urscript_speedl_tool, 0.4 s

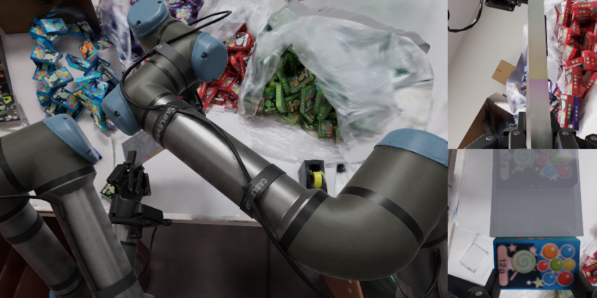R -58 808 485, 23 97 -6, -30 13 94, 70. L -224 891 403, 10 -9 99, 49 87 3, 23. Camera 1023, 0 90 43, 100 0 0

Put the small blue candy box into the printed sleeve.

speedl(in_tool([0.022, 0.002, -0.009, 0.01, -0.34, 0.00]), a=5) # right
rq_move(54) # right
speedl(in_tool([0.000, 0.000, 0.000, 0.00, 0.00, 0.00]), a=5) # left
rq_move(255) # left
